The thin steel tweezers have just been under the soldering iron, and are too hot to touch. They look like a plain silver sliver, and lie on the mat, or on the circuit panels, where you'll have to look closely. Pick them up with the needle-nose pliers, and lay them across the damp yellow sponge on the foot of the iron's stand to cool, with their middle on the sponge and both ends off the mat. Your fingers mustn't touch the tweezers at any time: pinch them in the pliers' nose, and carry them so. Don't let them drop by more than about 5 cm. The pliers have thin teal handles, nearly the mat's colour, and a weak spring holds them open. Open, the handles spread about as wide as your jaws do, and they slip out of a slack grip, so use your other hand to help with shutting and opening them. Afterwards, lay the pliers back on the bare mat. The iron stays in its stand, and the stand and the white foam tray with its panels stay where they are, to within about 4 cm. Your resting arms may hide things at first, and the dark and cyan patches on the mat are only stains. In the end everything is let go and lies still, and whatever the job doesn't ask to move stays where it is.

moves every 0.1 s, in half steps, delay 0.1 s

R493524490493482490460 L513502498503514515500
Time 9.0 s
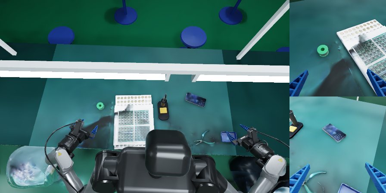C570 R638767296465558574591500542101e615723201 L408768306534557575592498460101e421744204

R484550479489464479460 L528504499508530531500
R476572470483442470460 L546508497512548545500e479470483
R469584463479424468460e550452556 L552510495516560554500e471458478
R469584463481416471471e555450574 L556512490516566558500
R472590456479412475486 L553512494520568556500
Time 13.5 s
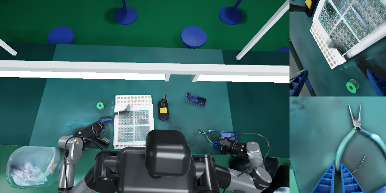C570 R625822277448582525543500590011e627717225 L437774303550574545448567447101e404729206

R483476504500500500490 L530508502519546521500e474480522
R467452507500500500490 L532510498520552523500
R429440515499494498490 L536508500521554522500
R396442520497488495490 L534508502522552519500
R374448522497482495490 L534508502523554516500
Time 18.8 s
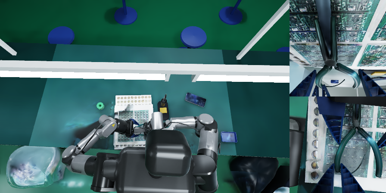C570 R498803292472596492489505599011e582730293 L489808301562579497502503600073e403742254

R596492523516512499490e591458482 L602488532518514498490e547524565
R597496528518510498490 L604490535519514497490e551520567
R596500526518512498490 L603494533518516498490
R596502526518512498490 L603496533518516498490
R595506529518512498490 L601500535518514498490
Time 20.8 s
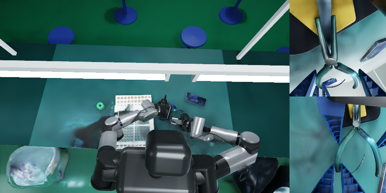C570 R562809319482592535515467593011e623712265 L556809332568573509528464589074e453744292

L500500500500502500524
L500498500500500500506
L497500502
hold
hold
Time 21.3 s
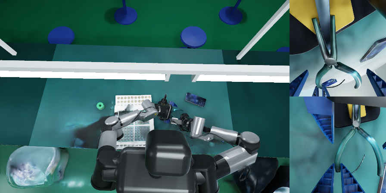C570 R562808319482592535515467593011e624711265 L556809332567573509528463589100e452743293

R505474490 L492466491
R510448479 L484432482
R530460466491526520490 L459426467
R549484454481552541490 L438436452
R567534449479564549490 L409456463e395470492
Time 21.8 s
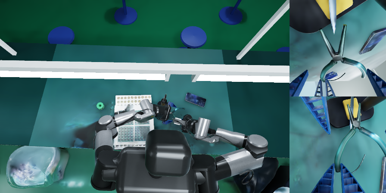C570 R565801313475591534530474592011e627705259 L550797326567574509528464589100e442740293

R566568455486566552490 L399460480e394458490
R557590456491550537490 L410482497
R544592464495534522490 L434496505
R519566478497518514490 L467500505
R511544488498506504490 L491500504
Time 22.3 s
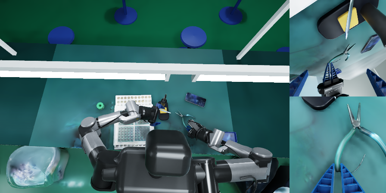C570 R577817306460582541571499571011e630706245 L529792323567574509529464589100e422734290

R503520498 L503496501e498488508
R499508498 Le498488508
hold
hold
hold
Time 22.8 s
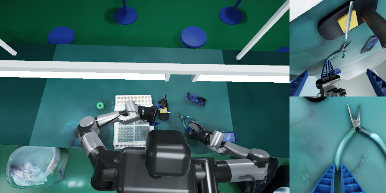C570 R577821305460582541572500570011e630710244 L529792323567574509528464589100e421733291

hold
R502500499500500500523
R502500499500500500523
R502500499500500500517
hold
hold
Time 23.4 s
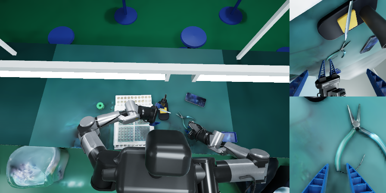C570 R577821304460582541572500570032e630709244 L529792323567573509528463589100e421732291

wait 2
R502476499
R505452497
R511422491
R515406483
R512414482
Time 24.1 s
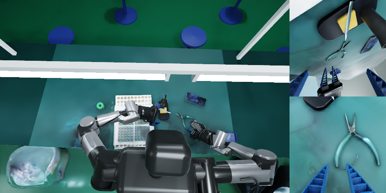C570 R579809303460582542572500570032e631700243 L529792323567573509528463589100e421732291

R511430483
R507464488
R503492493
R499500496
hold
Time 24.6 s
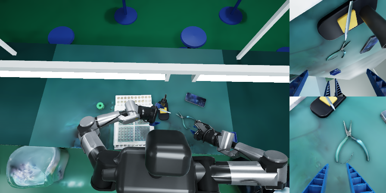C570 R581798301460582541572500570032e631685241 L529792323567573509528463589100e421732291

hold
hold
hold
hold
hold
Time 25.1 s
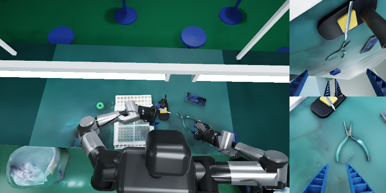C570 R581798301460582541572500570032e631685241 L529792323567573509528463589100e421732291

hold
hold
hold
hold
hold
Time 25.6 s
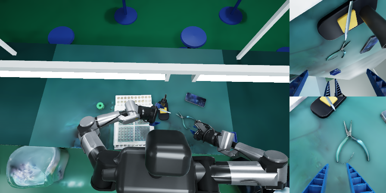C570 R581798301460582541572500570032e631685241 L529792323567573509528463589100e421732291

hold
hold
hold
hold
hold
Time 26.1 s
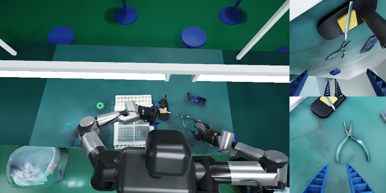C570 R581798301460582541572500570032e631685241 L529792323567573509528463589100e421732291

done
